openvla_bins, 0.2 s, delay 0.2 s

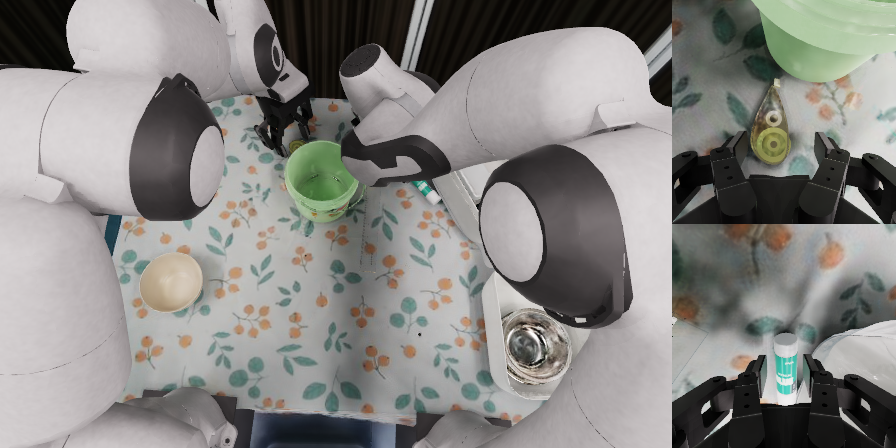R 162 -116 905, 39 40 83, 77 -64 -5, 33. L -94 -182 936, 21 59 78, -69 66 -31, 60. Camera 838, 2 -37 -93

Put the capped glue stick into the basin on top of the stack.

129 129 129 128 128 128 98 128 128 128 128 128 128 180
